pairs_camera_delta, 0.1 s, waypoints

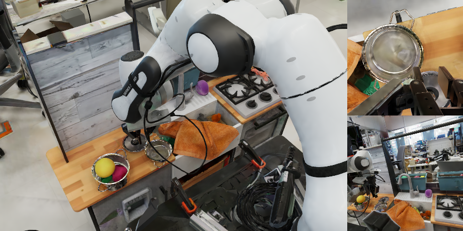R -103 84 1152, 4 74 67, -94 25 -22, 28. Camera 992, 0 -69 -72

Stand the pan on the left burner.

position x=+4 y=+2 z=-1 rotation rx=-1.2 ry=-1.2 rz=-0.7 grip=+1
